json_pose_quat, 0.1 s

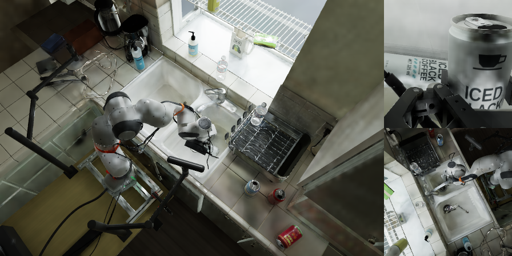R 440 -209 -66, 3 15 -99, -29 95 13, 58. Camera -45 -611 1376, 33 31 -89, 68 -73 0
{"arm": {"position": [0.440, -0.209, -0.066], "rotation": [0.027, -0.146, 0.986, 0.071], "gripper": 0.058}}

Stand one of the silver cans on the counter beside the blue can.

{"arm": {"position": [0.437, -0.211, -0.067], "rotation": [0.010, -0.141, 0.988, 0.067]}}
